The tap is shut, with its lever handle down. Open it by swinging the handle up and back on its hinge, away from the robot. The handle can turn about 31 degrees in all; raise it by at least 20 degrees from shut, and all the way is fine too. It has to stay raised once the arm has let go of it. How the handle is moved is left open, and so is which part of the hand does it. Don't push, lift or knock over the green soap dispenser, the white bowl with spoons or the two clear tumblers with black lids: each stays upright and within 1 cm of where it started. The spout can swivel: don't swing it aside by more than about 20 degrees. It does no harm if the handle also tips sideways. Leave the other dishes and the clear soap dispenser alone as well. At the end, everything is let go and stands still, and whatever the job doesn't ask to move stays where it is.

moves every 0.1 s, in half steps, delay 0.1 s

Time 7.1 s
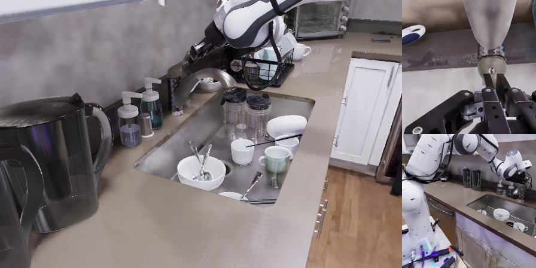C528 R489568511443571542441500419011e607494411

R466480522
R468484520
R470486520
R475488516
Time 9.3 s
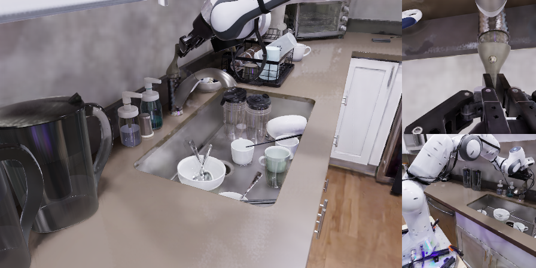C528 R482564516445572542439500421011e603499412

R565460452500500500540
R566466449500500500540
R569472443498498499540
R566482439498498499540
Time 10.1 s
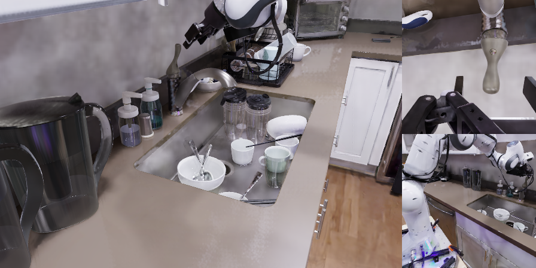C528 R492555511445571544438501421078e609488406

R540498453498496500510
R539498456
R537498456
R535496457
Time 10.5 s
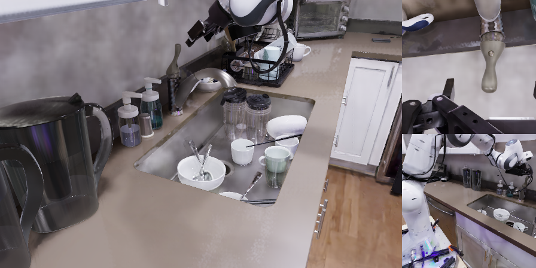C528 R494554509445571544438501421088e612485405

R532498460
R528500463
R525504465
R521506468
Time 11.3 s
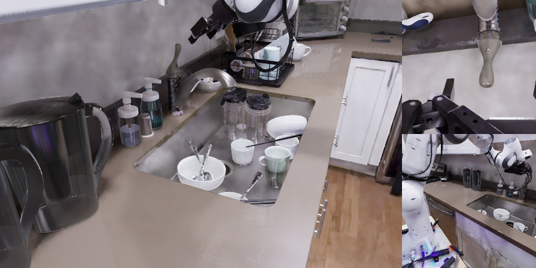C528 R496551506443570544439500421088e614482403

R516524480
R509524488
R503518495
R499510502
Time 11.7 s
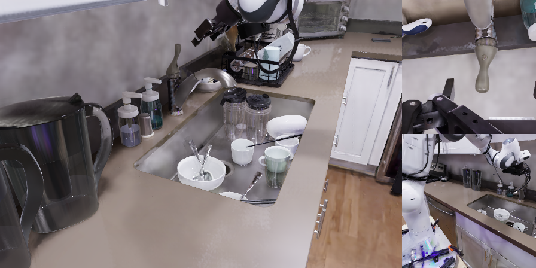C528 R499554503444571542440500420088e616480401

R497502505
R496498507
R495498505
R495498505
R493498506
R495498505
R495498505
R495500503
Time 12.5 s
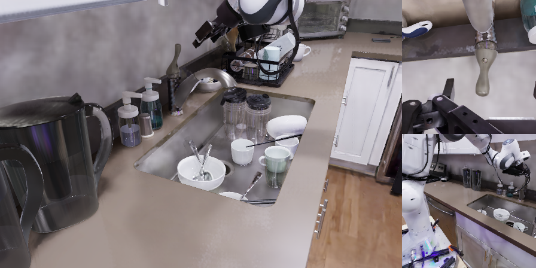C528 R499554503444571542440500420088e616480401

R495502503
R495502503
R497504503
R496504501
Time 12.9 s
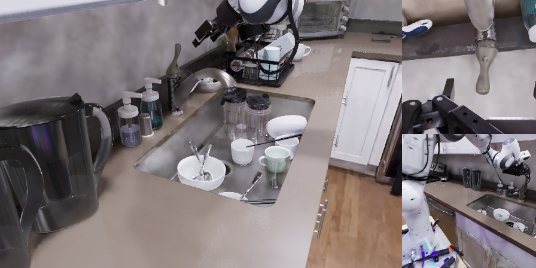C528 R499553504444571542440500420088e616481402

hold
hold
hold
hold
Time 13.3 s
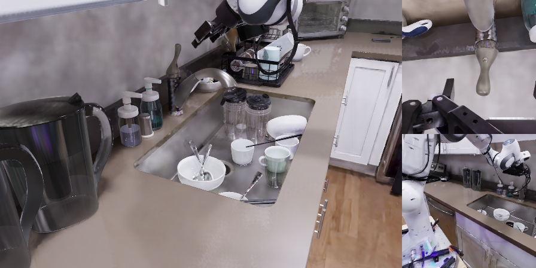C528 R498554504444571542440500420088e615481402

hold
hold
hold
hold
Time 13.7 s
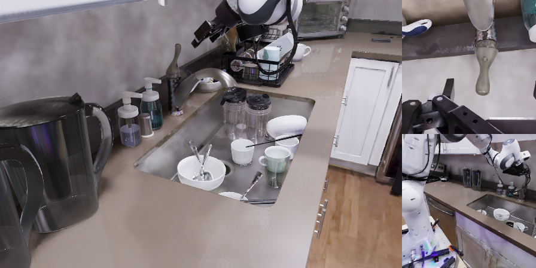C528 R498554504444571542440500420088e615481402

hold
hold
hold
hold
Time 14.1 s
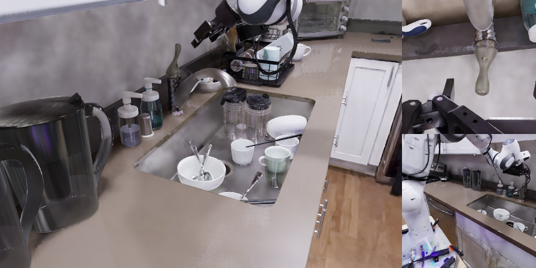C528 R498554504444571542440500420088e615481402

hold
hold
hold
hold
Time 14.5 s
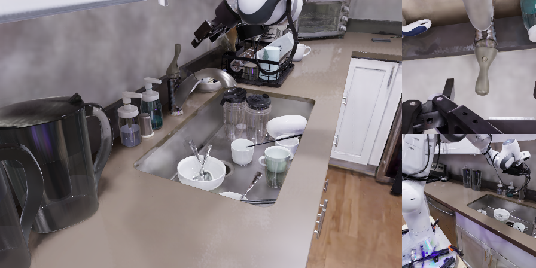C528 R498554504444571542440500420088e615481402

done
